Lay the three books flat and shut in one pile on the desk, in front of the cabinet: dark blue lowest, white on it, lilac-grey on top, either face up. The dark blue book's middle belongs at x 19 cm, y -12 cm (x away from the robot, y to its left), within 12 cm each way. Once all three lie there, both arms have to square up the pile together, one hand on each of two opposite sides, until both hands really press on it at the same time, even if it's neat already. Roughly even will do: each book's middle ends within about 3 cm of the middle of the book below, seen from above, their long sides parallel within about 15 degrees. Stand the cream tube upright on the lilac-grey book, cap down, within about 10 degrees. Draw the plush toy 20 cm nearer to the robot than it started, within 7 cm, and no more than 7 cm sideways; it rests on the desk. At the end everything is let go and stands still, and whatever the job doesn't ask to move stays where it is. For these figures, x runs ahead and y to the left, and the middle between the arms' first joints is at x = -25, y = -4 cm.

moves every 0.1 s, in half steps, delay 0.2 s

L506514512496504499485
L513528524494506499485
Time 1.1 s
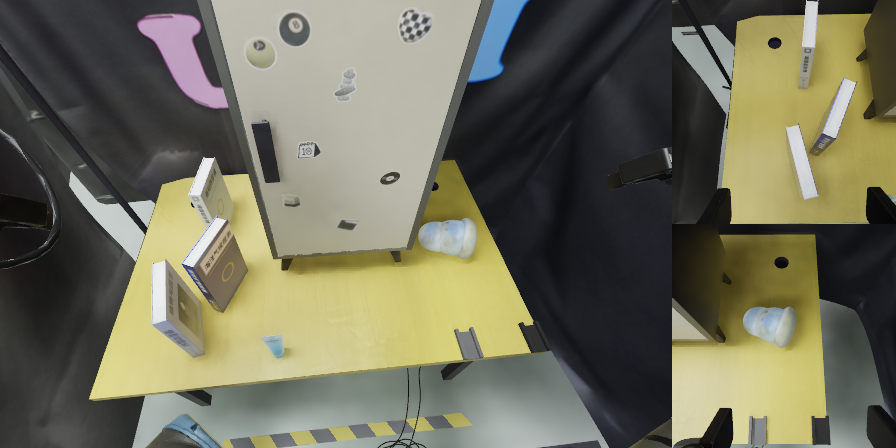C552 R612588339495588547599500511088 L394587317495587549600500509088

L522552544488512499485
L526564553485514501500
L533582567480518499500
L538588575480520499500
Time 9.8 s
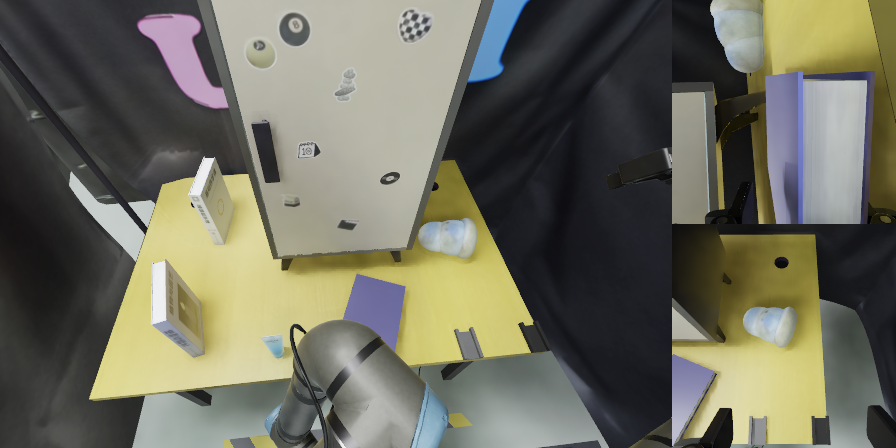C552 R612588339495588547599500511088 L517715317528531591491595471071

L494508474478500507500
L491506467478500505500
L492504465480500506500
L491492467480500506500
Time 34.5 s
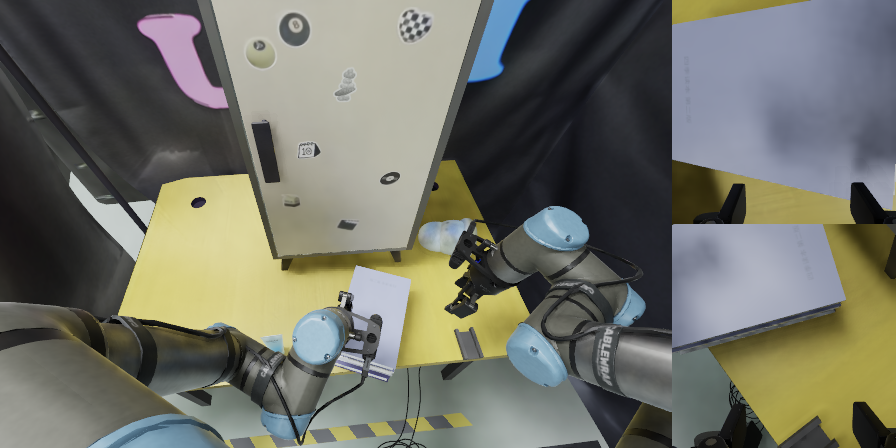C552 R564682331476597508547505588073 L502694328518593533475536410071

R438622483501474494500 L456564572451506499500
R444610485505480495500 L489578549459504499500
R454602487505486497500 L516582528467502499500
R471582491504492499500 L527576508482500500500
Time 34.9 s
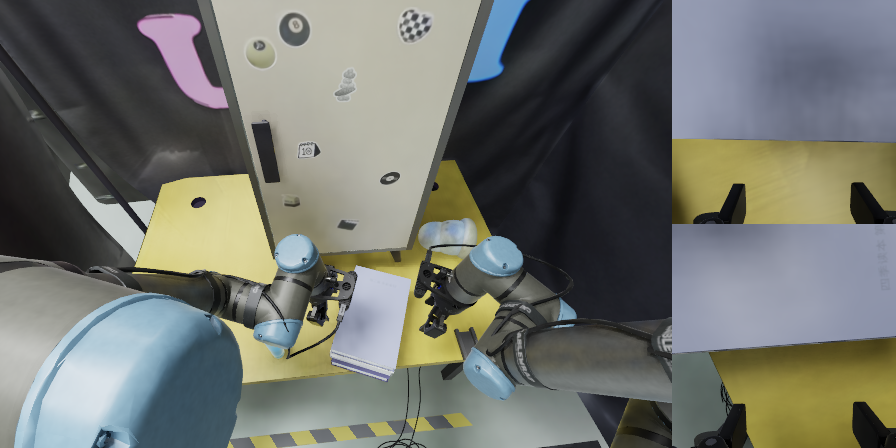C552 R553704329480598505532502595073 L494705341520598502471508404071

R483568494 L518564502490500500500
R484542500 L515542495
R479528503 L522526495
R478514507 L524514495
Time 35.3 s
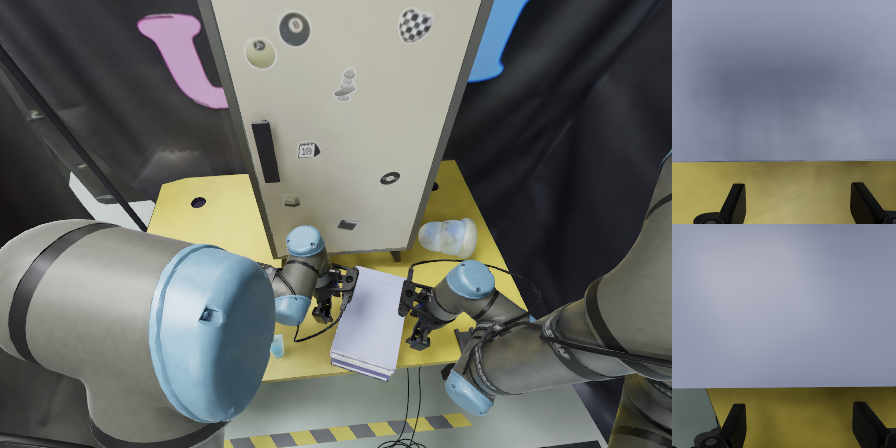C552 R548717327480598506528500596073 L498717342520598494471500404071

R480512506 L520510494
R489506504 L513506497
R493502503 L506502499
hold
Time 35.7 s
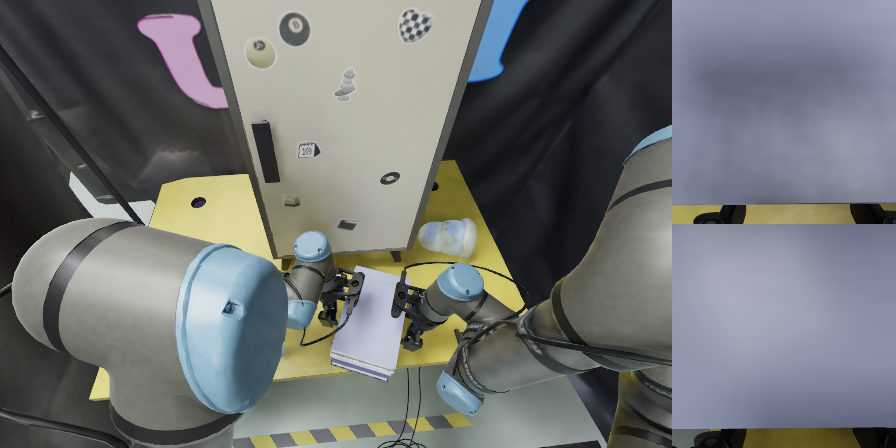C552 R545719328480598506528500596073 L501719341520598494471500404071

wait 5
L502500499
R498500501
hold
hold
hold
R496500501 L504500499
R496500501 L504500499
L504500499
L505500497
L503500497
L503500497
L505500497
L505500497
L503500497
L503500497
L503500497
L505500497
L505500497
L503500497
R514486495 L487490503
R529474490 L471478508
R543442502498506500500 L457446506500498500500
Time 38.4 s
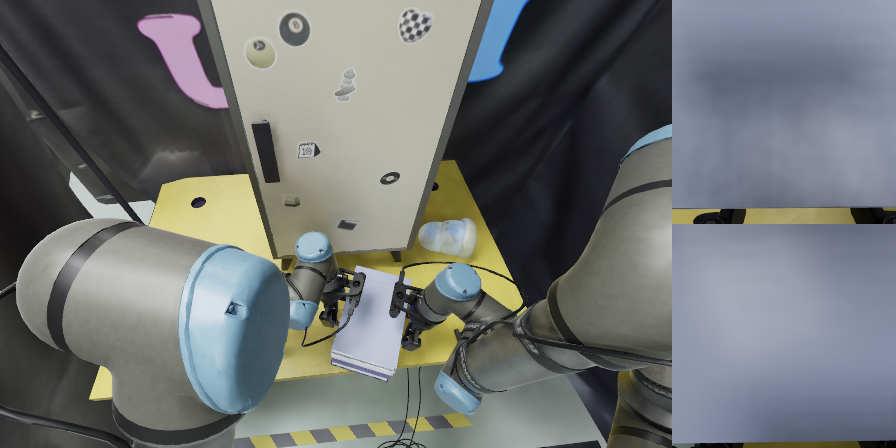C552 R546718328480598506528500596073 L500719341520598494471500404071

R543422516497512497500 L459422501501496502500
R554408552493528496515 L441406478503486507489
R563412574489538495515 L425406462504478511489
R574422597486548497514 L407416441503468515489
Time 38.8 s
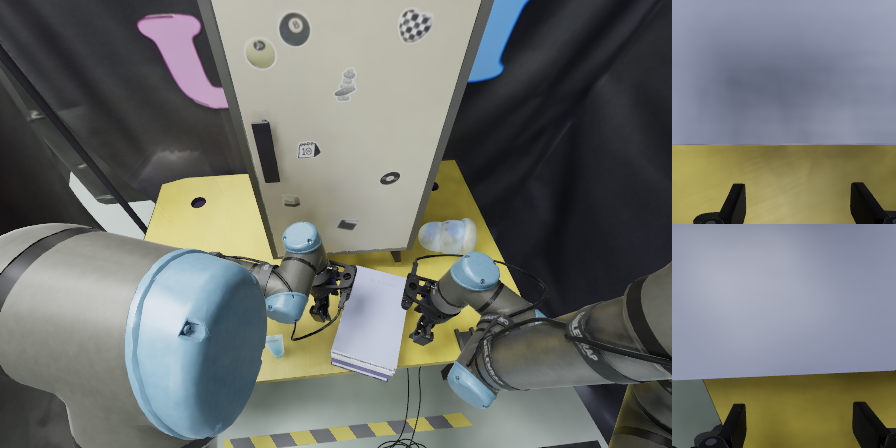C552 R553707331482598505535501594073 L493707341518598495474500403071

R575428602488550497500 L403428432502466517500
R575438608488552499500 L400444425500464516500
R573442610488552499500 L400450425500466516500
R572446613487554501500 L413462434501470515500
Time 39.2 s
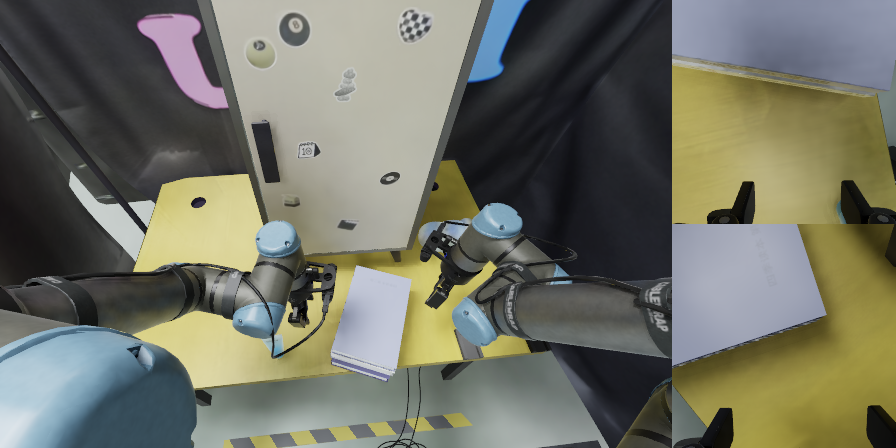C552 R568692352485599503566508575087 L474693327508600499497499400060

R570450613487554501500 L425470443499474512500
R568450614487554503500 L446480459500482508500
R567452616487552503500 L456484467499486506500
R563452615486552505500 L477492482500492502500
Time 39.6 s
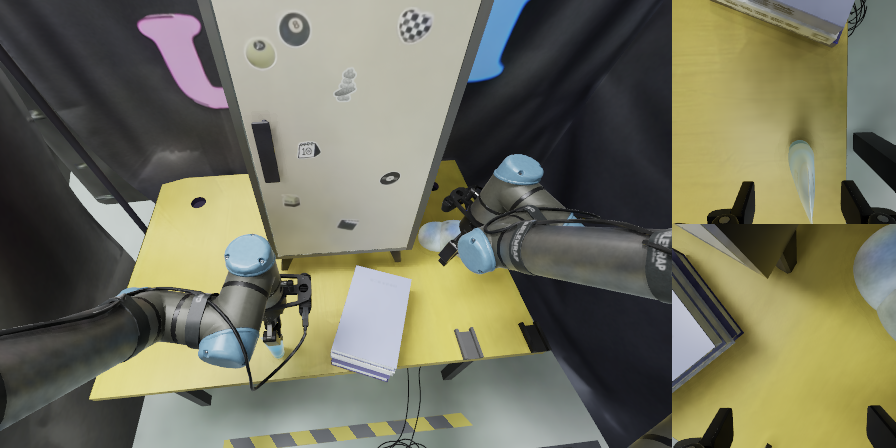C552 R581682373484599500587514548087 L461688318501600500512499401060

R561456615488550506500 L489496493
R551460598490544506500
R545468587493538504500
R531478561493528503500
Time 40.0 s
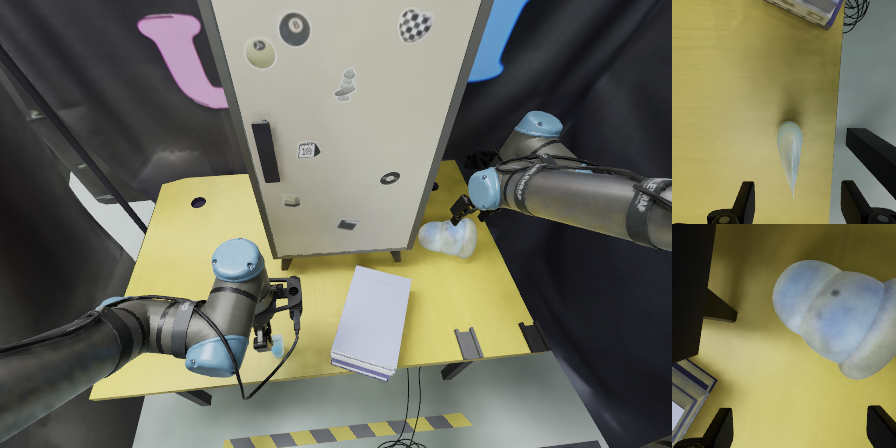C552 R591673394481598499596519519087 L459687316501600499514499401060

R526484547495520503500
R511492521498510501500
R506498510
hold
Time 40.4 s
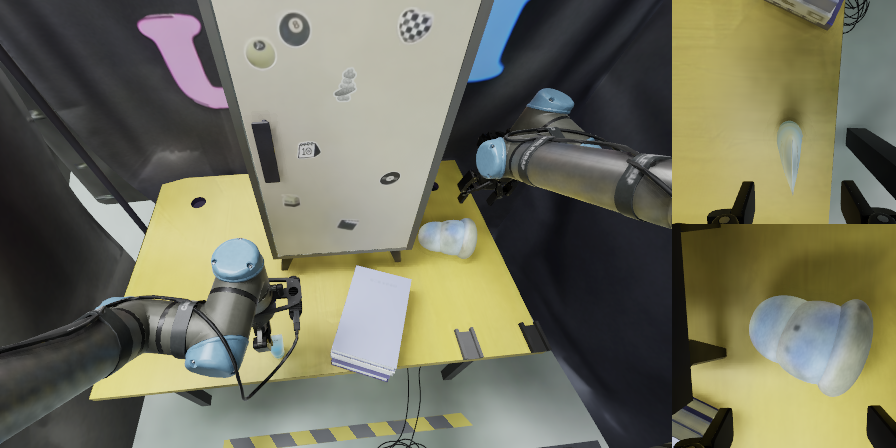C552 R596670401479598499597521508087 L459687316501600499515499401060

hold
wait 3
L500520500
L500538500
L498568501
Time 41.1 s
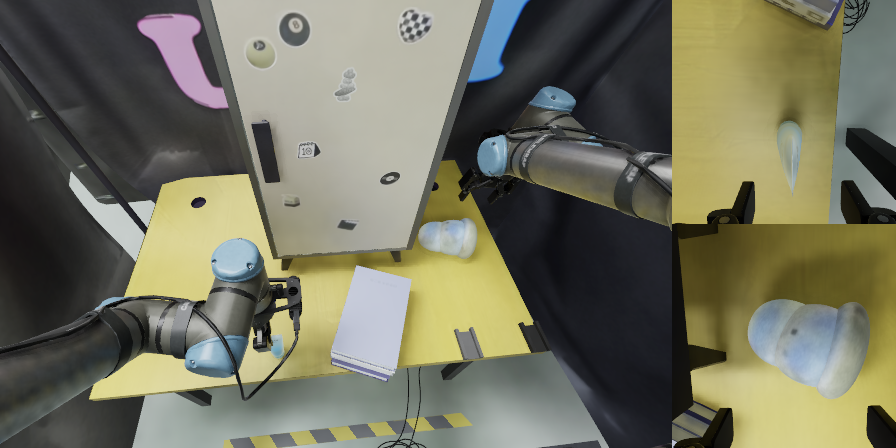C552 R595670401479598499598521507087 L459688316501600499515499401060

L498580501
L498584501500500500481
L500576500500500500481
L498558500500500500482
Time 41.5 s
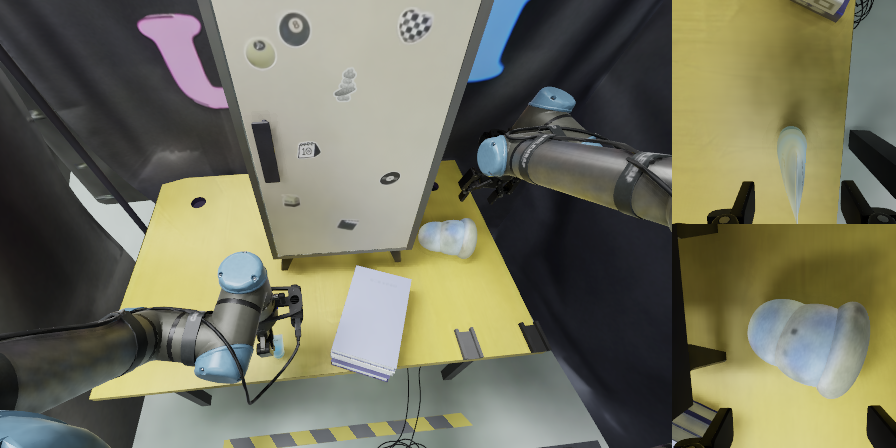C552 R595671401479598499598521507087 L459701317501600500515499401060

L498542500
L500520500500500500460
L500510500500500500460
L500502500500500500460
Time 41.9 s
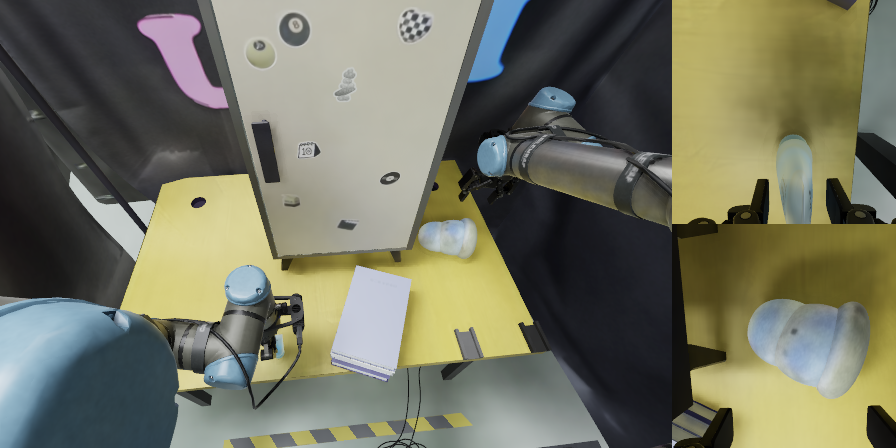C552 R595671401479598499598521507087 L459709317501600500515499401042

L500502500500500500473
L500502500500500500478
L500502500500500500478
L500502500500500500478
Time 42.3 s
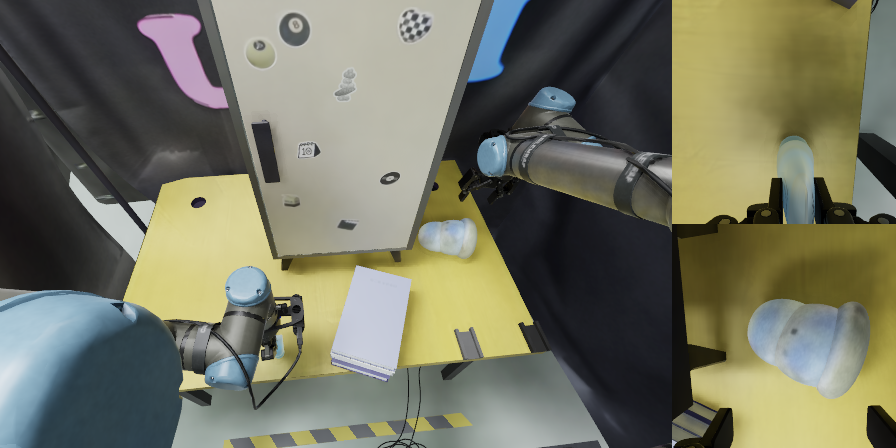C552 R595671401479598499598521507087 L459709317501600500515500401022

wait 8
L502480499
L504458501
L519426507
L534412512
L567404522
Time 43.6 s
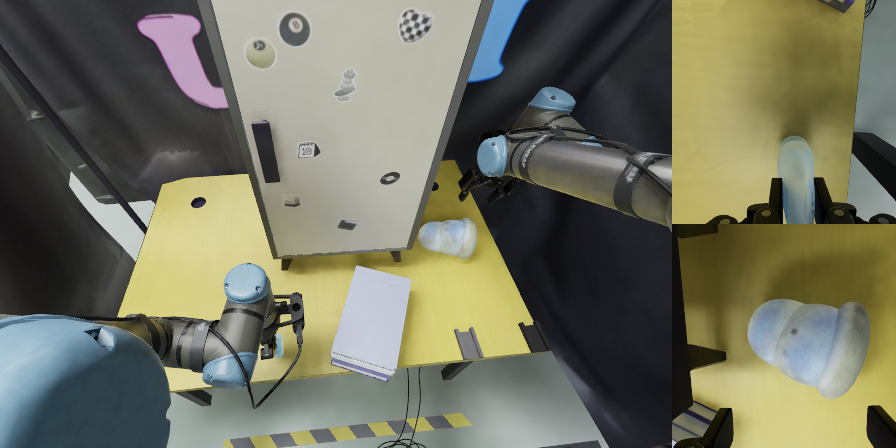C552 R595671401479598499598521507087 L460703317501600499515499401022

L590408527
L615420535
L623430535
L631446539
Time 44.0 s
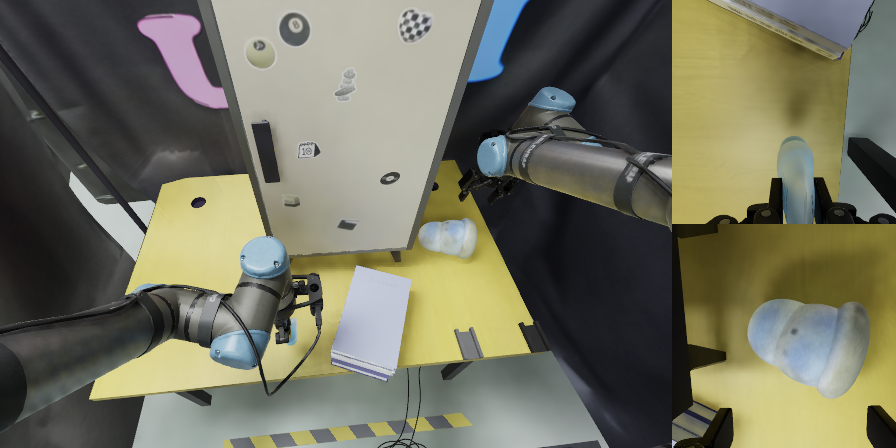C552 R595671401479598499598521507087 L474686321501600499515499401022

L633454537
L635468538
L637474536
L628494534
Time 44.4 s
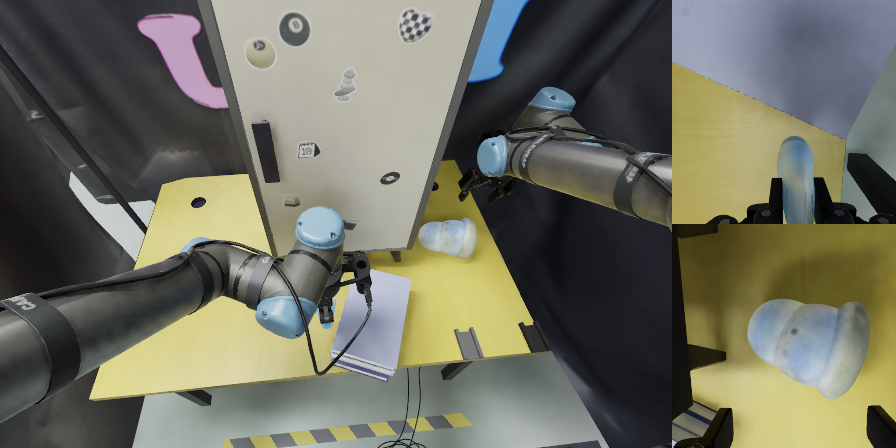C552 R595671401479598499598521507087 L498677328501600500515500401022

L620504532
L585528522
L558542514
L525542506
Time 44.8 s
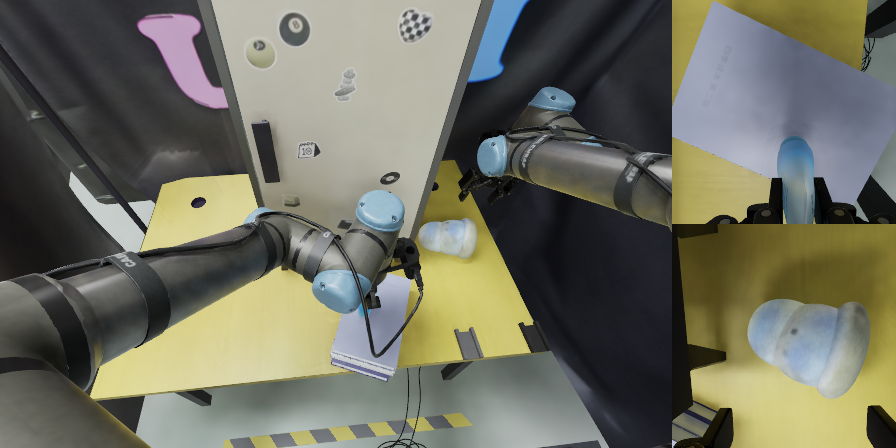C552 R595671401479598499598521507087 L521679334501600500515500401022

L515530506
L503514503
L502508500
hold
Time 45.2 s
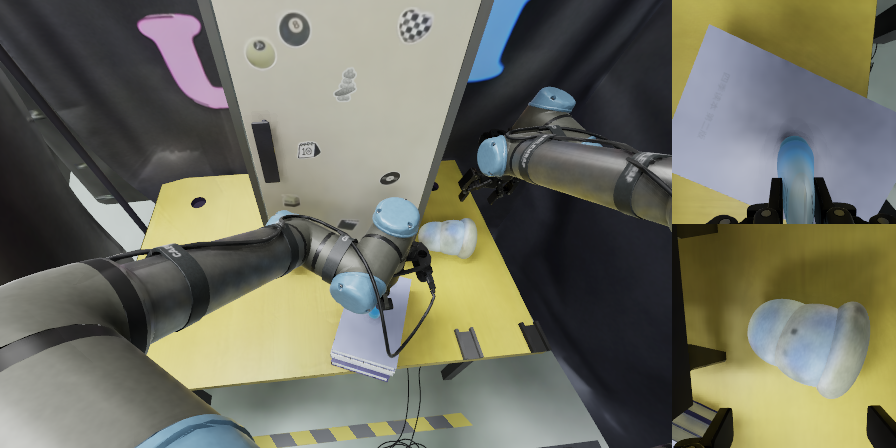C552 R595671401479598499598521507087 L523683335501600500515500401022

hold
R498510516496500499500 L500502500500500502528
R496522534492500498500 L500502500500500502528
R492538560489502495500 L500498500500500500528
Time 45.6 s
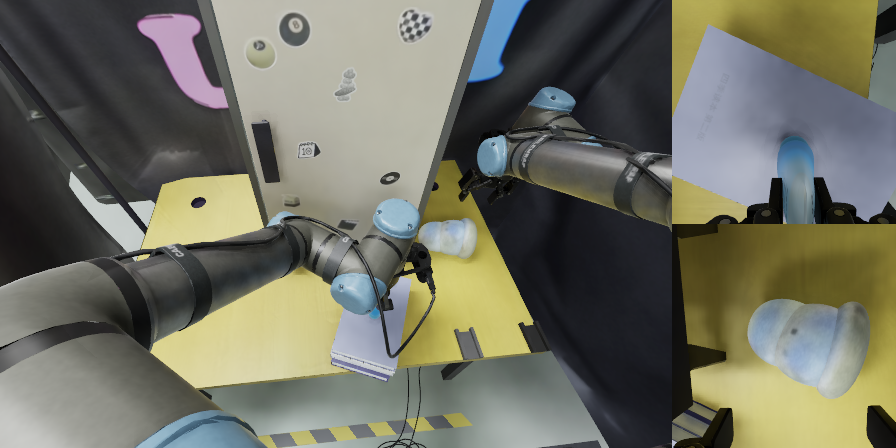C552 R595671402479598498598521507087 L523684334501600500515500401022

R491546574487502495500 L500496500500500500521
R489562592483504494500 L500476500500500500509
R487572600481502493500 L500458502
R490596588483502494500 L500430502
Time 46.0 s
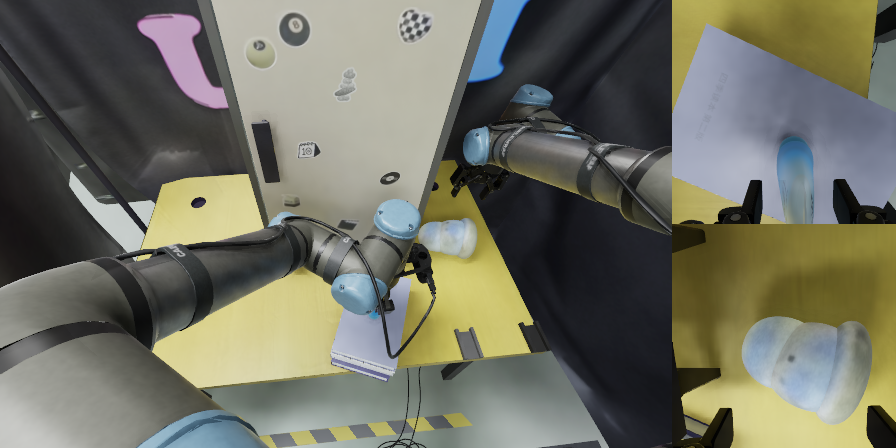C552 R593681417483598489598518504087 L523682334500600499515499401050

R491610572487502495500 L500416502
R495626538492502498500 L482398496
R499628520 L464392487
R501616502 L434406476500500500537
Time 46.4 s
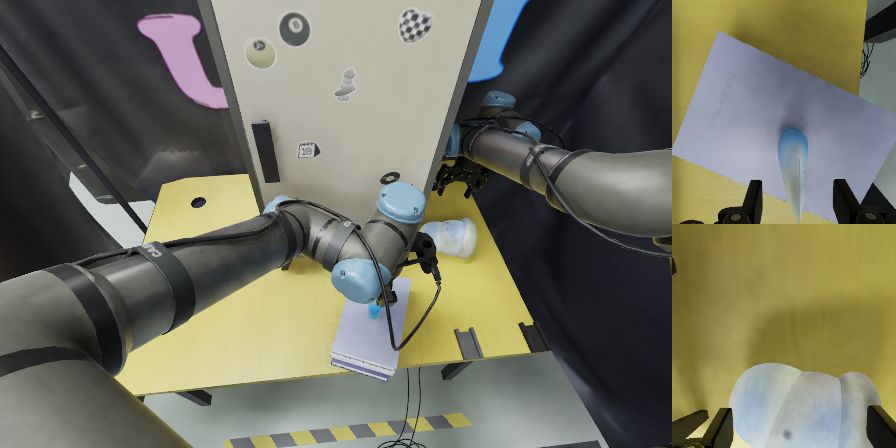C552 R592698428485597482599515501087 L523670334500600499515499401050

R502600500 L417426470500500500537
R503564480 L415448470500500500537
R505540462 L426454472500500500525
R507514444 L447468479500500500514
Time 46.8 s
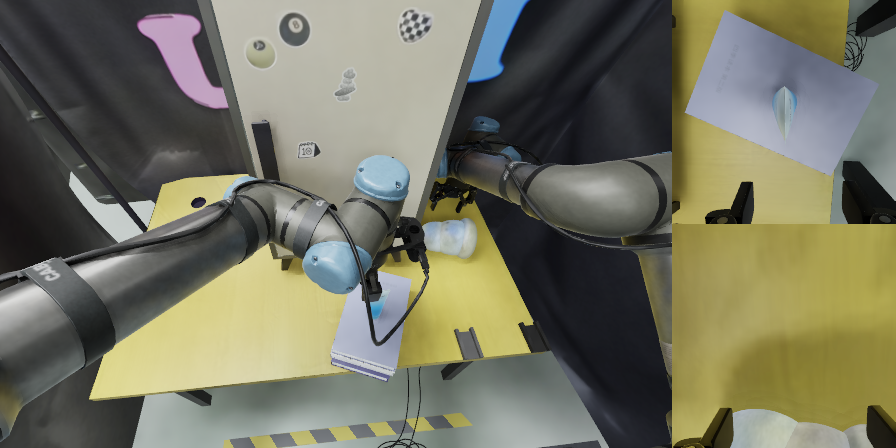C552 R592718427485597481599516501087 L508654329500600499515499401079

R505500446 L459476484
R506494430 L479488493
R507494419 L491494496
R507494407
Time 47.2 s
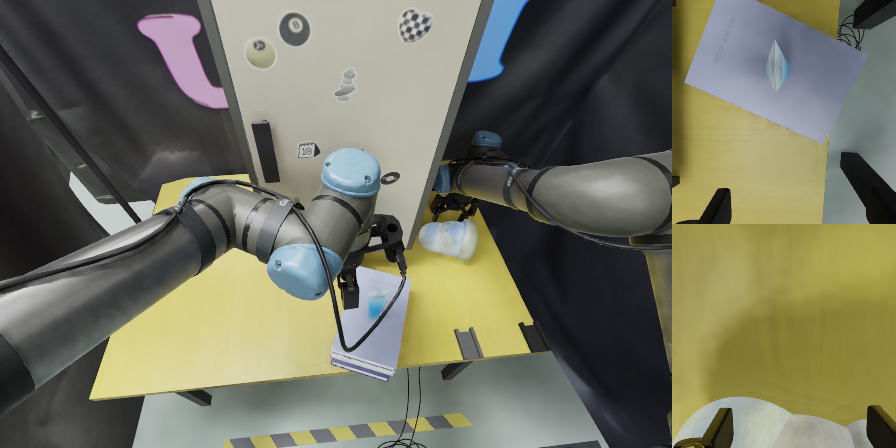C552 R593720417485597481599515501087 L501650326500600500515499401088

R507494407
R508494405
R508494405
R508494405
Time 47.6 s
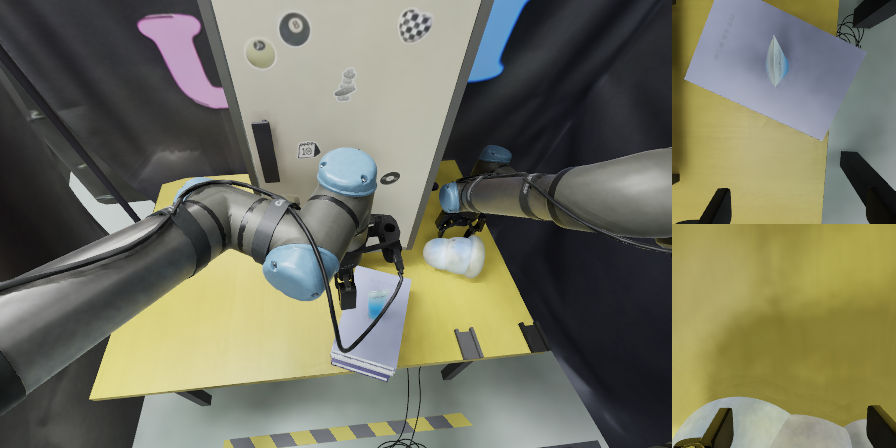C552 R595720399485597481599515501087 L501650326500600499515499401088

R508494405
R508494412
R507496419
R506496440
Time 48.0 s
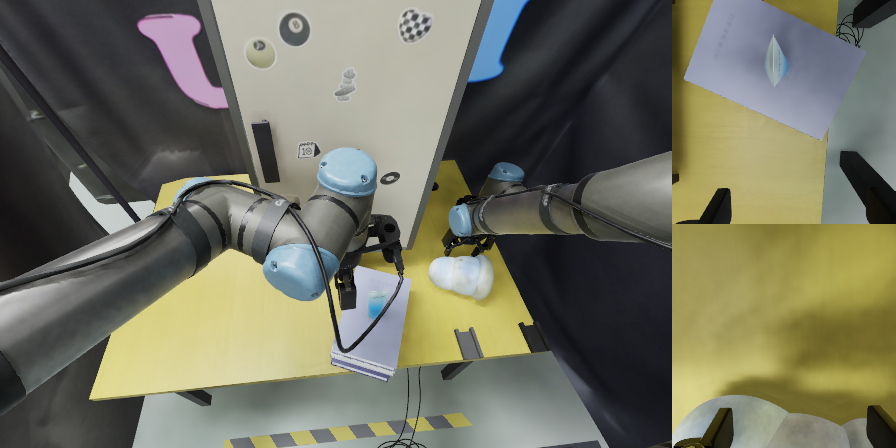C552 R596719382485597481599515501087 L501650326500600499515499401088

R502496455
R501496480
R500496492
R500496502
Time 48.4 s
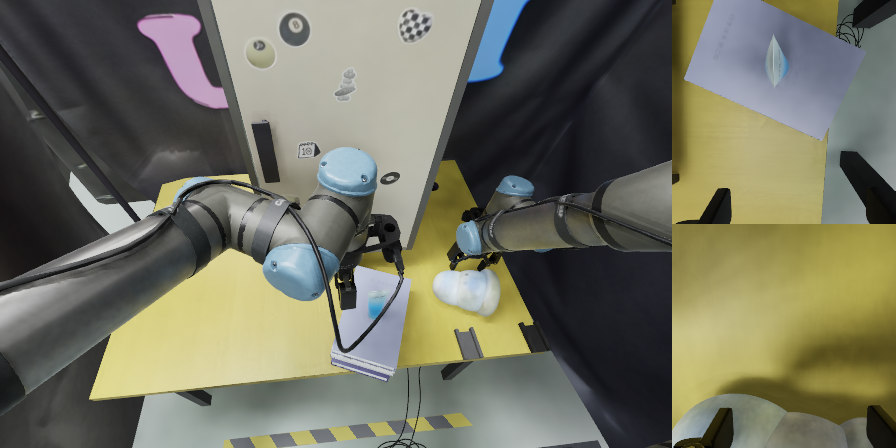C552 R597719372485597481599515501087 L501650326500600499515499401088

R500496502
hold
hold
R498490516
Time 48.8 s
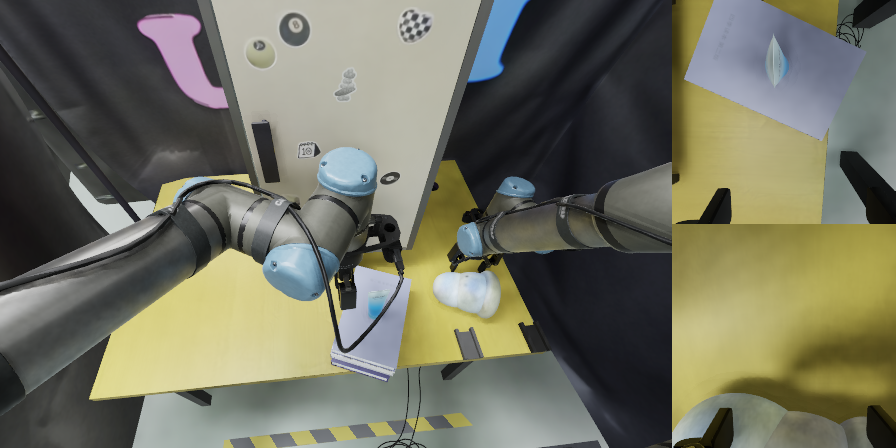C552 R597719372485597482599516501087 L501650326500600499515499401088

R497480532
R498458536
R498444528
R499418514
R500400508
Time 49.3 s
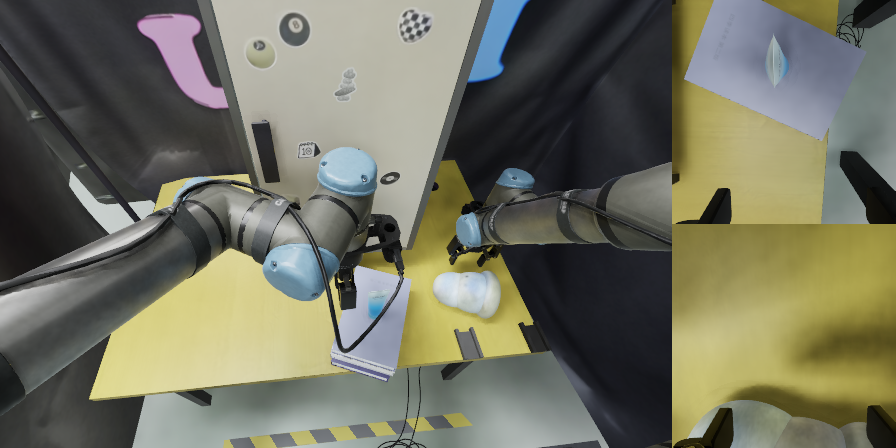C552 R597711378485597482599516501087 L501650326500600499515499401088

R504382491
R507376481
R515384452
R525398430
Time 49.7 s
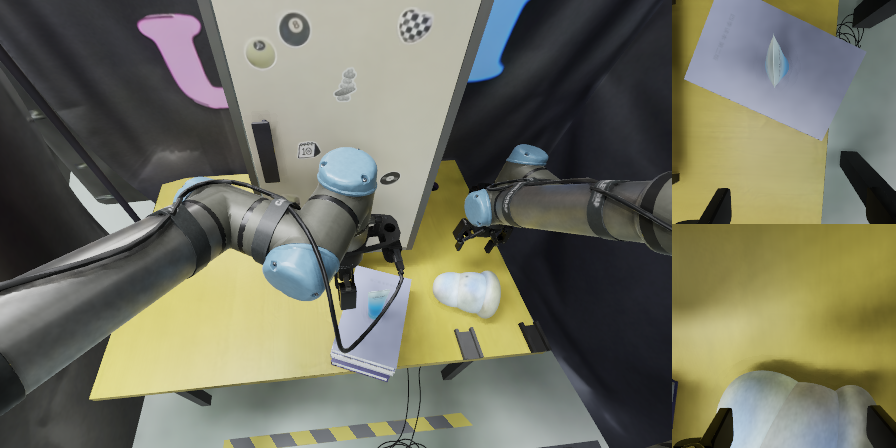C552 R597693377485597482599516501087 L501650326500600499515499401088

R531414413
R531424411
R527438422
R524448432
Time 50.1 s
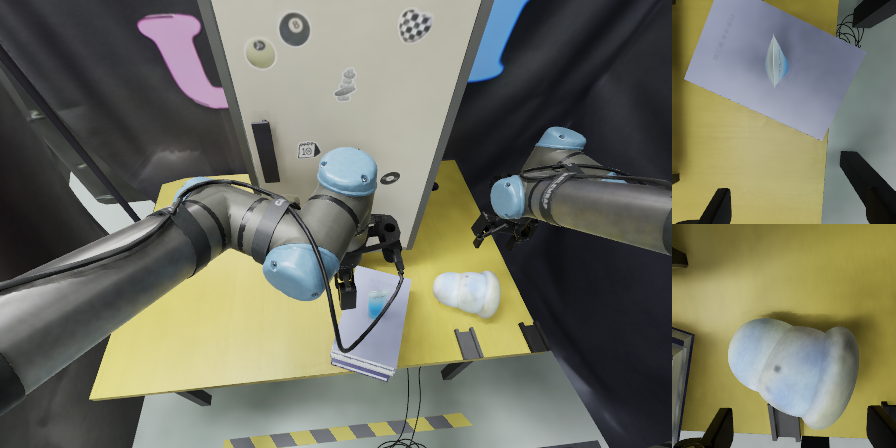C552 R602674361485597482599516501087 L501650326500600499515499401088

R517462453
R515472462
R507486481
R504494491
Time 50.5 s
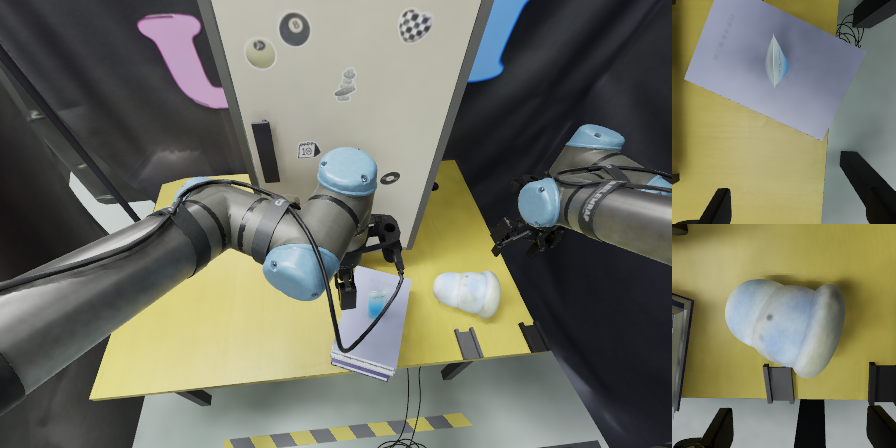C552 R605668353485597482599516501087 L501650326500600499515499401088

hold
hold
hold
hold
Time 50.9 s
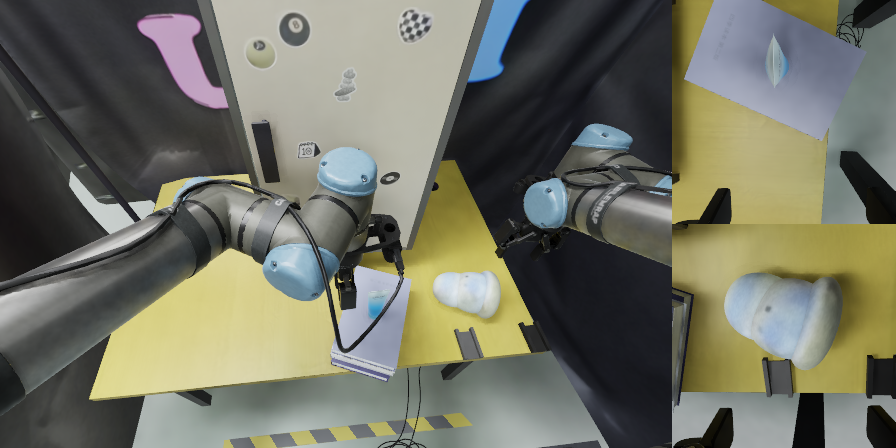C552 R605667352485597482599516501087 L501650326500600499515499401088

hold
hold
hold
hold
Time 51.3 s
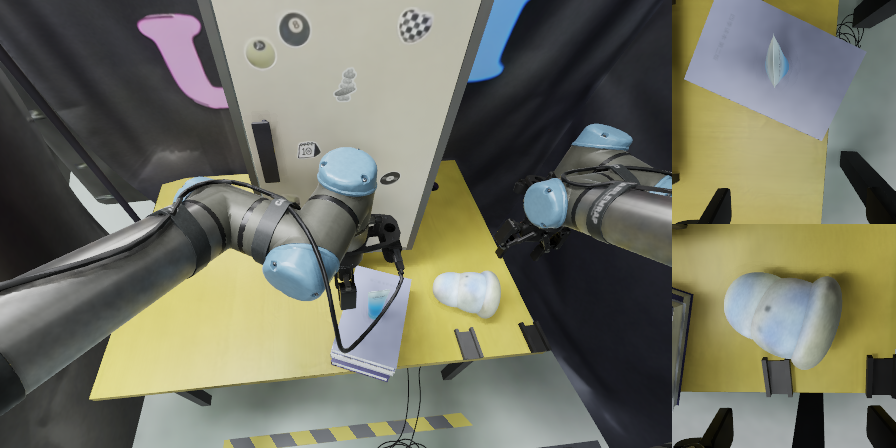C552 R605667352485597482599516501087 L501650326500600499515499401088

hold
hold
hold
hold
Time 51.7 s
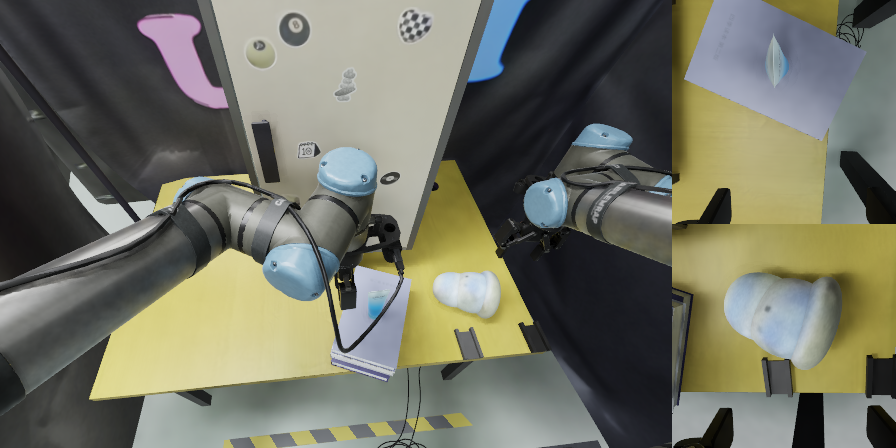C552 R605667352485597482599516501087 L501650326500600499515499401088

hold
hold
hold
hold
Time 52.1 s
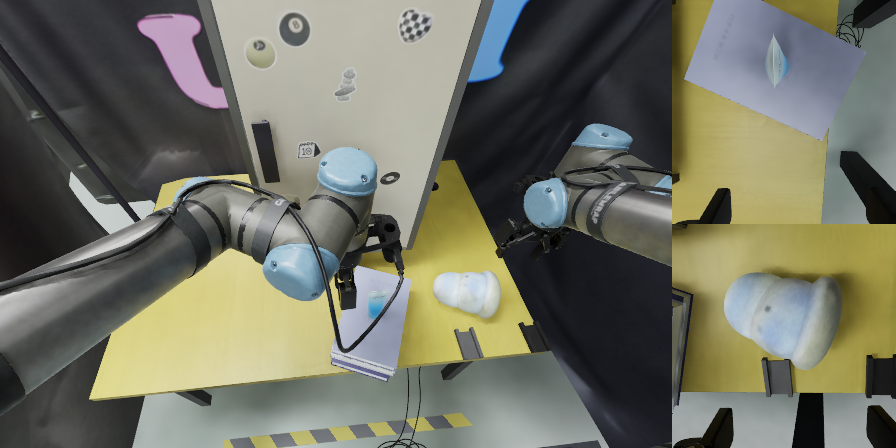C552 R605667352485597482599516501087 L501650326500600499515499401088

done
